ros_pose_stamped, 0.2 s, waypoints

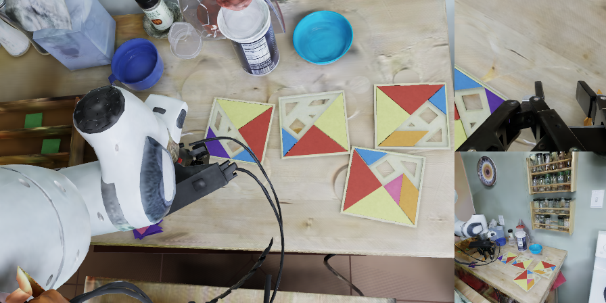R 338 78 43, -1 0 -100, -48 88 0, 41. Camera 144 -205 856, 28 24 -93, 7 -97 -23
pose: {position: {x: 0.3381, y: 0.0784, z: 0.0430}, orientation: {x: 0.249, y: -0.969, z: 0.000, w: 0.004}}
gripper: {position: 0.0410}

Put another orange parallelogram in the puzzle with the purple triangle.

pose: {position: {x: 0.3495, y: 0.1293, z: 0.0430}, orientation: {x: 0.202, y: -0.979, z: -0.001, w: -0.001}}
gripper: {position: 0.0411}
